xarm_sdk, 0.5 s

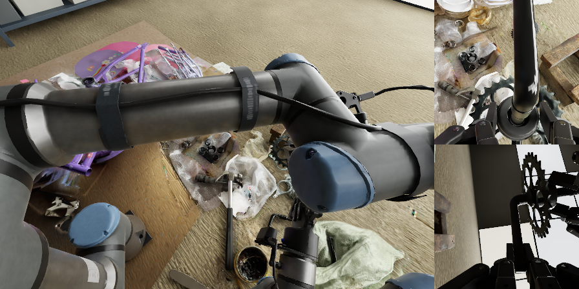R 445 -28 295, 88 46 13, -7 -15 99, 13. L 477 49 365, 30 54 -79, 90 -43 5, 47. Camera 135 -7 779, 40 39 -83, 71 -71 1
right.set_servo_cartesian([444.8, -28.1, 295.4, 82.2, -5.4, 118.6])
right.set_gripper_position(122)
left.set_servo_cartesian([477.1, 49.0, 365.1, 176.5, -37.8, 66.4])
left.set_gripper_position(455)

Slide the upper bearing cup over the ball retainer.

right.set_servo_cartesian([444.8, -28.0, 295.6, 82.2, -5.4, 118.6])
right.set_gripper_position(1)
left.set_servo_cartesian([477.3, 48.5, 364.6, 176.5, -37.8, 66.4])
left.set_gripper_position(601)
